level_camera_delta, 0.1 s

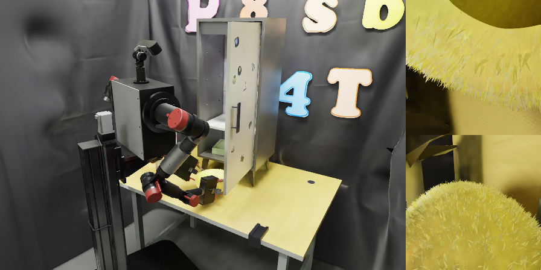R 101 841 1464, 68 23 70, -16 97 -17, 69. L -21 831 1582, 67 65 35, -47 74 -47, 70. Camera 902, 0 34 94, 100 0 0

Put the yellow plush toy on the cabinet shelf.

R498500502500500499501 L502500498499500499499
